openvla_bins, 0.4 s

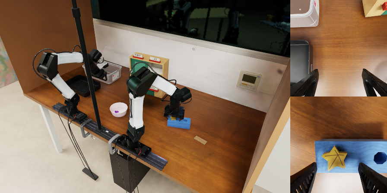R 178 136 1273, 7 65 76, 98 11 -18, 70. L -310 -132 1482, 28 48 83, 82 32 -47, 70. Camera 901, -1 -82 -57

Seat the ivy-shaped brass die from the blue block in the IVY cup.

128 128 128 128 128 128 181 128 128 128 128 128 128 191
